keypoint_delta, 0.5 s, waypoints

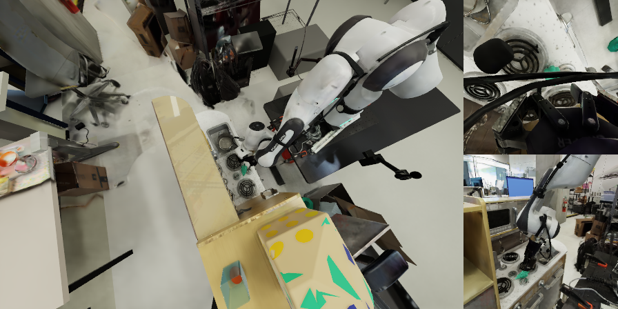R 83 843 164, -8 94 -35, 98 0 -22, 57. Camera 986, -1 96 27, 100 1 0

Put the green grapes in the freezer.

R497543486495499502504500500
